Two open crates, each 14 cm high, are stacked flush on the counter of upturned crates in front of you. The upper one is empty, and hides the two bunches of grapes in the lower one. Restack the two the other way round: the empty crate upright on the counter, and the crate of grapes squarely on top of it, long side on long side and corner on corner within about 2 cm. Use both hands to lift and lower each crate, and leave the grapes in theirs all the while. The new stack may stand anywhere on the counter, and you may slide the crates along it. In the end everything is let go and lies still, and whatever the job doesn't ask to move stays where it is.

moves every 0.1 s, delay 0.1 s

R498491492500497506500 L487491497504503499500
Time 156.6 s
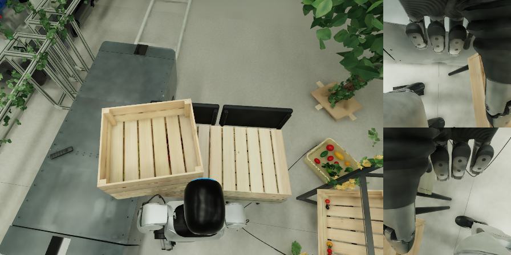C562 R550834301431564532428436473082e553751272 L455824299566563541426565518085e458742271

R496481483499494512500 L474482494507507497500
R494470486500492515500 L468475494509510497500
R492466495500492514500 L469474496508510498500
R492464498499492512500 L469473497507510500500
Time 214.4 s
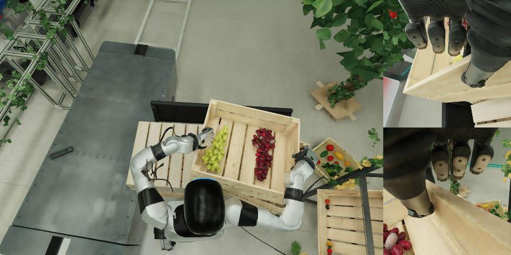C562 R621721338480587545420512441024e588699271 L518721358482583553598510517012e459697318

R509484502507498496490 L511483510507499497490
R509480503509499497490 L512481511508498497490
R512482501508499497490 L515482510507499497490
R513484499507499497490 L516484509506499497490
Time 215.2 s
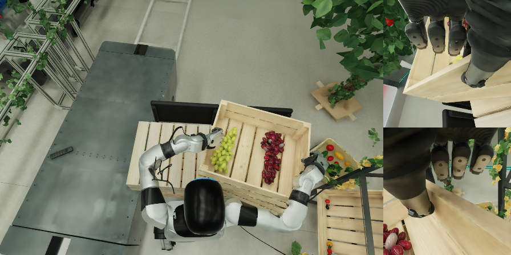C562 R631721333483587547417513446024e588699270 L528721358485583554599510511012e467696321

R508486502506498496490 L511484509506498497490
R507486502505498496490 L510484508505498497490
R507487501505498496490 L511484508505499498490
R509487500505498496490 L512485508505499498490
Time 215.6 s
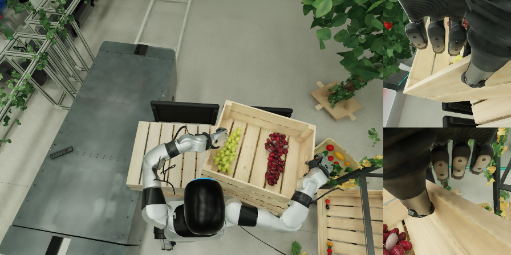C562 R634721330484586548415512448024e588699270 L532721358487583554599510509012e471696321

R508487501505498496490 L511485508506499497490
R507487502505498496490 L510485508506498497490
R506487503505497496490 L509485508506498497490
R506488503505497496490 L509484508506498498490
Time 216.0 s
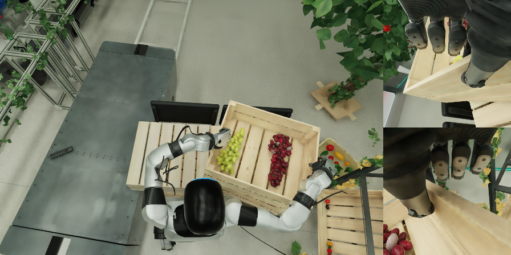C562 R637721328485586548414513450024e588698270 L536721358488583555599510507012e474695321

R505488504505497496490 L508485508506498498490
R504489504505497496490 L507484509506498498490
R503489505505497496490 L506484509506498498490
R503489506505497496490 L505484508506498498490
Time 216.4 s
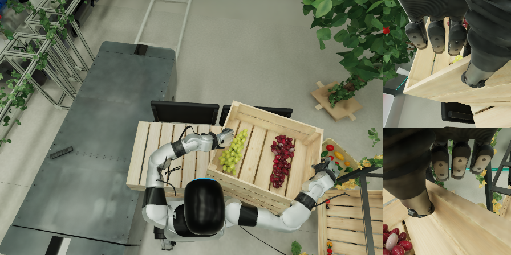C562 R639721327486586548414513451024e588698270 L538721358489583555599510505012e476695321

R502488506505497496490 L504484508506497498490
R502488506505497496490 L504484508506497498490
R502488506505497496490 L505484508506497498490
R502488506505497496490 L505485508506498498490
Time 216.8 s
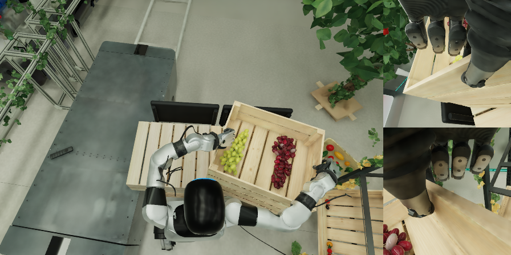C562 R640721326486586549413513452024e588698271 L540721358489583555599510504012e478694321

R501489507505496496490 L504485508506497498490
R501489507505496496490 L503485509506497498490
R501489507505496497490 L503485508506497498490
R501488507505496497490 L503484509506497498490
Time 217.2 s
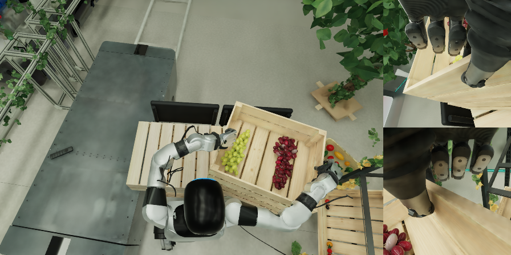C562 R641721325487587548413513453024e588698271 L541721358490583555599510504012e479694321

R500489507505496497490 L502484509506497498490
R500489507505497497490 L502484509506497498490
R500490507505497497490 L502485509506497498490
R501490507505497497490 L503485509506497498490
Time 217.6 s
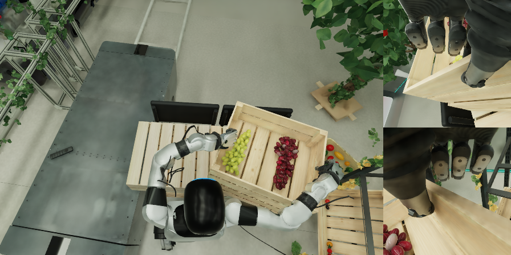C562 R642720325487587548413513453024e588698272 L542721358490583554599510503012e480694321

R501490506505497497490 L503485509506497498490
R501489507505497497490 L503484509506497498490
R500489507505496497490 L502484509506497498490
R499489507505496497490 L501484508506497498490
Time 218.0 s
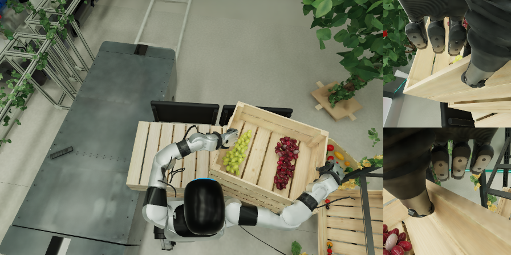C562 R643720324487587548412513454024e588698272 L543721358490583554599510503012e481694321

R498490508505496497490 L500485508506497498490
R498490508505496497490 L500485509506497498490
R498490508505496497490 L499485509506497498490
R498491508504496497490 L499486508506497498490
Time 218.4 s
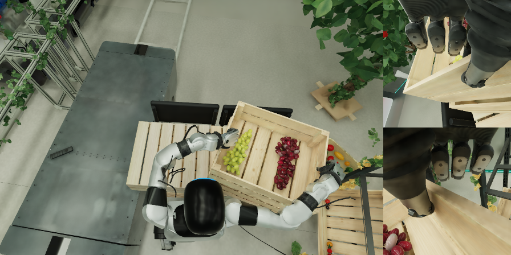C562 R643720324488586549412514454024e588698272 L543721358491583555600509503012e481693320

R497492507504496497490 L499488507505497498490
R497492507504496497490 L499488507505497498490
R497492507503496497490 L499488507504497498490
R497492507503496497490 L499489507504497498490
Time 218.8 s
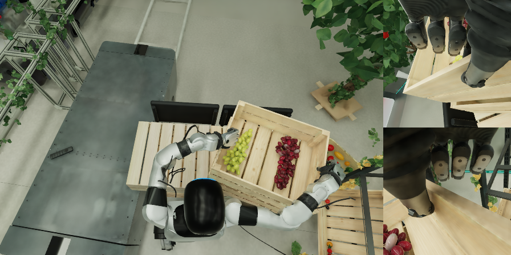C562 R643720324488586550412514454024e588698272 L543720358491582556600509503012e481694321

R498492507503496497490 L499489507504497498490
R497495509504496497490 L498492508505497498490
R496498510504496497490 L497496508505497497490
R495501510504496497490 L496498508505496497490
R495501510504496497490 L497498507505497498490
R496499508504496497490 L498495507505497498490
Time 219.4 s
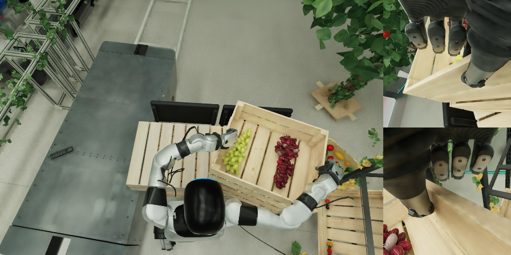C562 R642722325488586550413516453024e588698271 L542723359491582556600509503012e480695321

R497498508503496498490 L499494507505497498490
R498498506503496498490 L499495506504497499490
R498499506502496498490 L499495506504497499490
R498499505502497498490 L499496506503497499490
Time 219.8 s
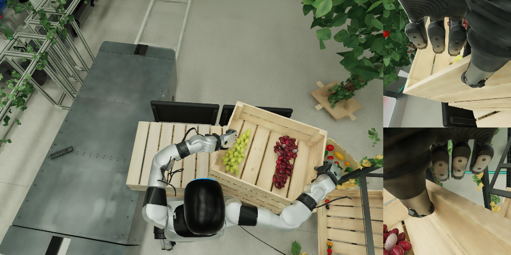C562 R642723325488585551413516453024e588698271 L542724359491582557600509504012e480696321

R498499505502497498490 L499496506503498499490
R498497506502497498490 L499494507504497499490
R498497505502497498490 L499494506503498499490
R498497504502497498490 L499494506503497499490
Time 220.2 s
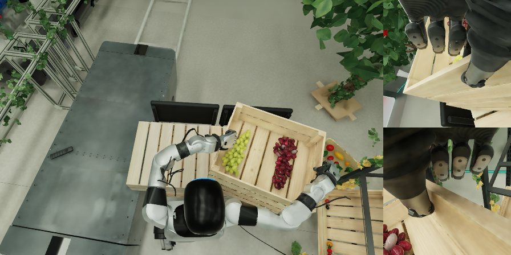C562 R642725325488586550413515453024e588698271 L542726358490582556600509504012e480697321

R498497503501497499490 L499495506503498500490
R498497503501497499490 L499495506503498500490
R498497503501497499490 L498496505503498500490
R498498502500497499490 L498497505502497500490
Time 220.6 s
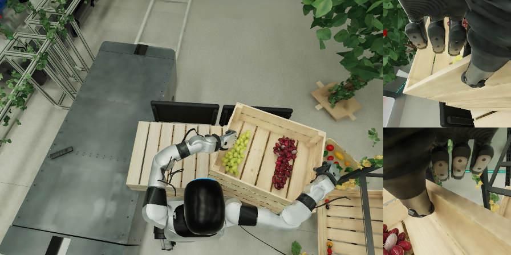C562 R642725325488586550413515453024e588699271 L542726359491582556600509504012e480697321

R498499502 L497497505502497500490
R498499502 L497498505502497501490
R498500501 L497499504
R498500501499497499490 L497500504
R498501500 L497501504501498501490
R498501500498498500490 L496501504
R498502500 L496502504
R498502500 L496502504500498502490
R498502500499498500540 L496502503500498502540
R498502499498498500540 L496502504500497502540
R499501499499498500540 L498502501500499501540
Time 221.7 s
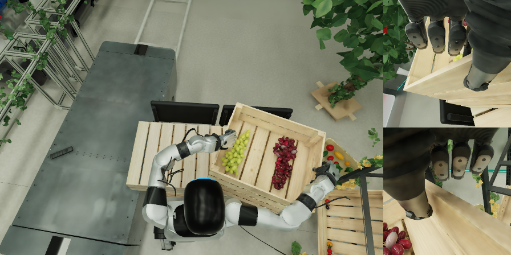C562 R642725326487586549414515451041e588698271 L541726360487582556599511508031e480697321

R503501496499501500526 L504502494500503500538
R504501496499502500517 L506502493500504500527
R504502496499502500507 L505502494500504500511
R502502496 L504502496
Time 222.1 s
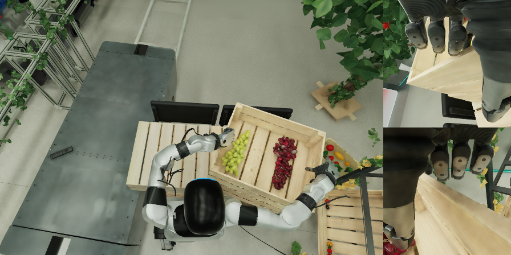C562 R641725326486587548415514450079e588698271 L540726361486581556599511509079e480697321

R501501497 L503502496
L502502497
L502502497
hold
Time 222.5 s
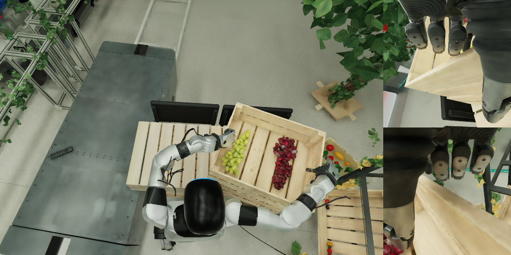C562 R642725325486586548414514450079e588698271 L541726360487581556599511507079e480697321

hold
L499499501
L499499502
L499499502
L499499502
L499499501
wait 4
R502488500 L501487500
R503476499 L503475499
R504460499 L503460498
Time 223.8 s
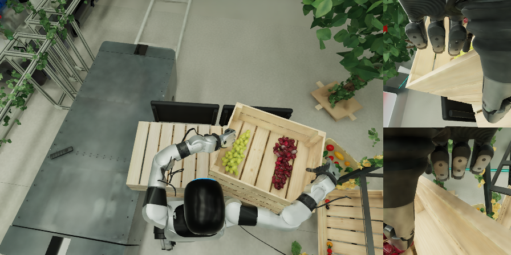C562 R642724325486587548414514450079e588698272 L541724360487581557599511507079e480695321

R502451500 L501453498
R500464501 L499469499
R501484497 L499488499
R500497499
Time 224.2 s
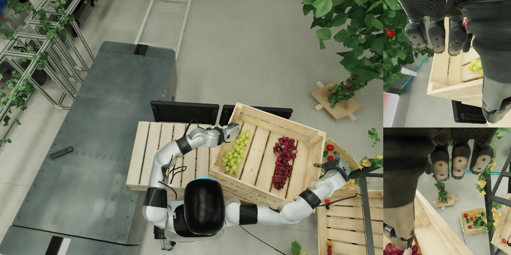C562 R642710325487586548414514450079e588695275 L542711360487581558599511507079e482687320

hold
hold
R499499502
R499500502
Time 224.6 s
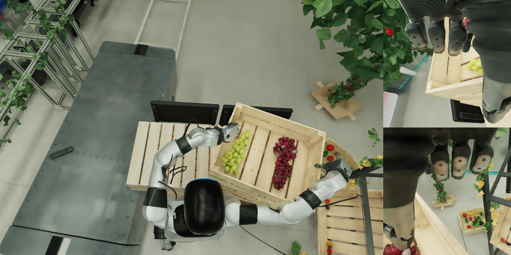C562 R643710325487586549414514451079e588695275 L541711360487581557599511507079e482687320

hold
hold
hold
hold
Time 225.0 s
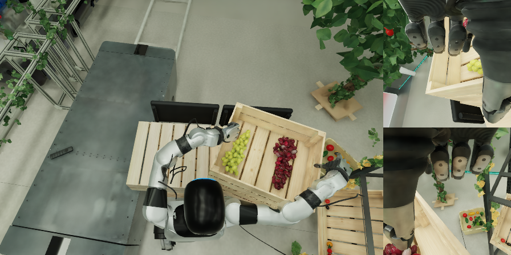C562 R643710325487587548414514451079e588695276 L541711360487581557599511507079e483687320

hold
hold
hold
hold
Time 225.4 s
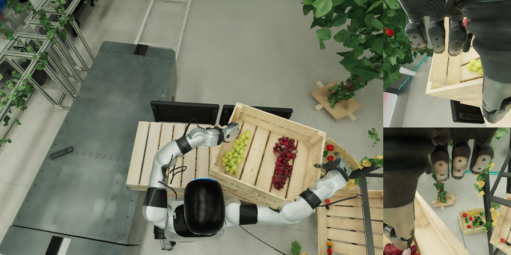C562 R643710325487587548414514451079e588695276 L541711360487581557599511507079e483687320

hold
hold
hold
hold
